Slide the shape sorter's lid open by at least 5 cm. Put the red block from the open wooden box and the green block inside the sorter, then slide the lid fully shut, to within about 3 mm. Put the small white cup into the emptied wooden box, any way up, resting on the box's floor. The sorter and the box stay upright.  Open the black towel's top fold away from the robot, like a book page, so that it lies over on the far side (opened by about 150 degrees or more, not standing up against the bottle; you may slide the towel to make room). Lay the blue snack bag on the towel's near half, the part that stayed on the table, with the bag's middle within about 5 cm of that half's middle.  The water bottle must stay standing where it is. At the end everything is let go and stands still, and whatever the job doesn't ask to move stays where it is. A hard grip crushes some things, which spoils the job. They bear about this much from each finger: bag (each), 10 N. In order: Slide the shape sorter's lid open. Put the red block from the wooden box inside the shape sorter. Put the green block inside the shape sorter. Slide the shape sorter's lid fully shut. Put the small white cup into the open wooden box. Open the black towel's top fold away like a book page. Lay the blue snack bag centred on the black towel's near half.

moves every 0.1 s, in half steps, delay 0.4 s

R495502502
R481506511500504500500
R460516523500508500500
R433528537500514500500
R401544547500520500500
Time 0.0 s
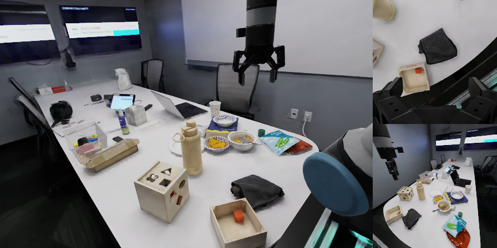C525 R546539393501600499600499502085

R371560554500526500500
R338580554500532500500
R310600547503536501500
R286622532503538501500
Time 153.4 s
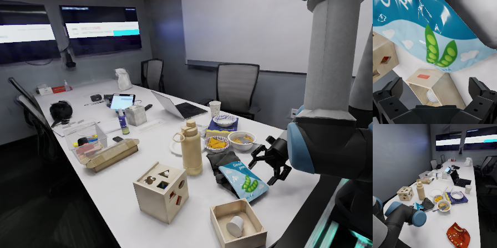C525 R551626388430564469571563469085

R521458517
R520460515
R520460515
R520458515
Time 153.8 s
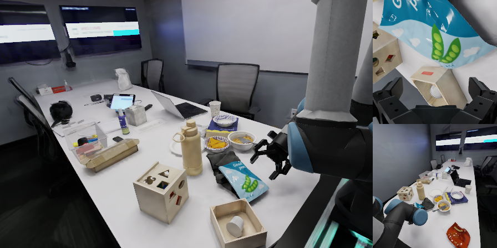C525 R553621390430564469571563469085

R521458517
R520458515
R515468513
R510480508
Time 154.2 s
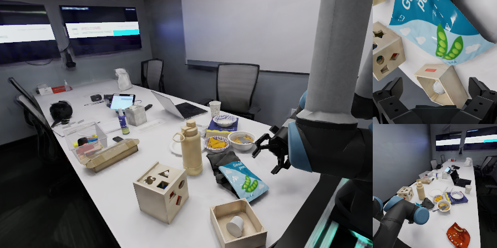C525 R556616392430564469571563469085

R507488506
R505494502
R503498501
hold
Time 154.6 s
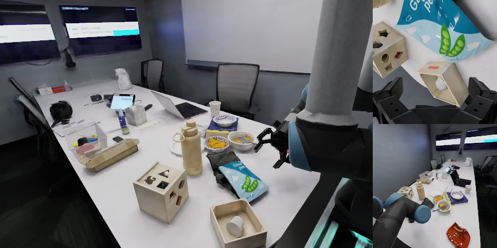C525 R558611393430564469571563469085

hold
hold
hold
hold
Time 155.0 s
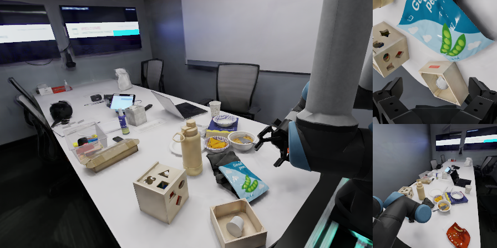C525 R558610394430564469571563469085

hold
hold
hold
hold
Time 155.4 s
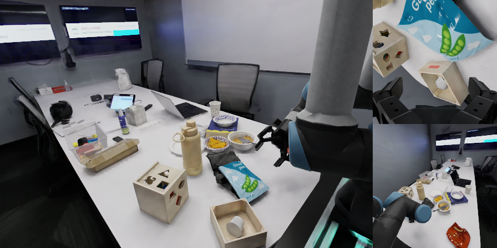C525 R558610394430564469571563469085

hold
hold
hold
hold
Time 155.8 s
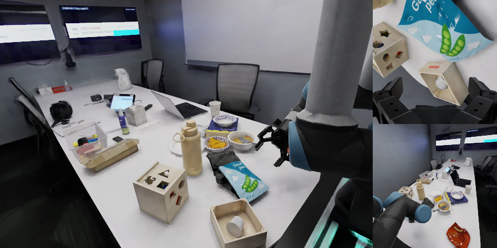C525 R558610394430565469571563469085

done
